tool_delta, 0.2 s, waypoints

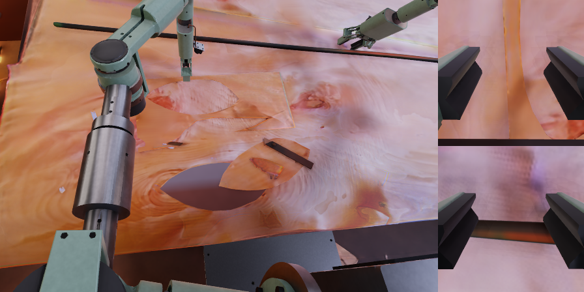R 524 726 797, -29 89 36, 95 32 -4, 50. L -62 720 629, -2 100 -1, 9 -1 -100, 48. Camera 755, 6 89 44, 100 -6 0

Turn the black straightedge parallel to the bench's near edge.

R484499498499496502501 L500500501500500500502
